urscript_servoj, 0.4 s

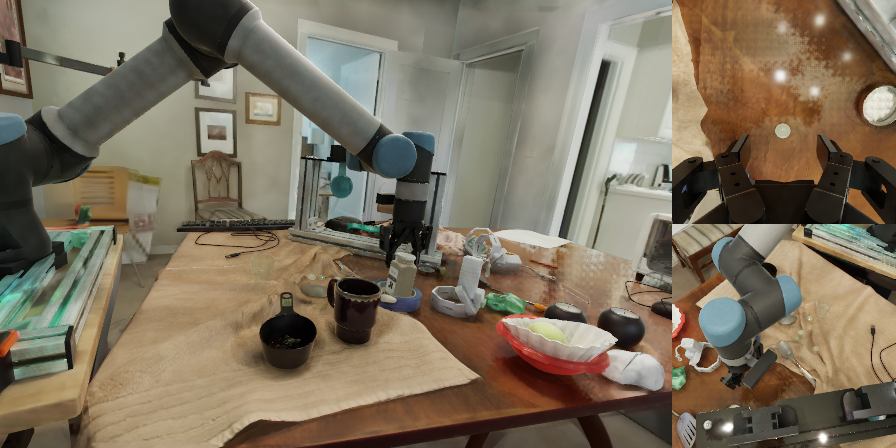R joints -184 -39 71 -123 -90 -106, 773 78 50, 1 -1 -100, 98 21 1, 60. Camera 441 -631 302, 21 95 -22, 98 -20 9
servoj([-3.2133, -0.6729, 1.2387, -2.1435, -1.5737, -1.8585])
rq_move(76)

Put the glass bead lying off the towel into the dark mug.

servoj([-3.2123, -0.6694, 1.2392, -2.1446, -1.5751, -1.8566])
